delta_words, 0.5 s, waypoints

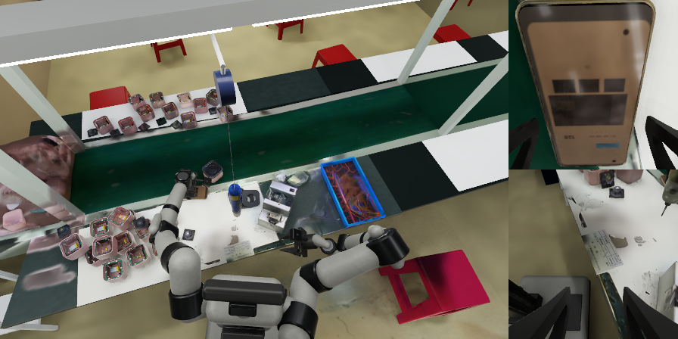R 131 1111 322, -86 50 6, 6 -1 100, 45. L -306 1276 640, -9 100 -4, 1 -4 -100, 89. Camera 1304, 1 86 51, 100 -2 0

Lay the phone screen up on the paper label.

R right 0 tipaway 0 open 1 L right 3 down 14 away 1 tipaway 1 close 1
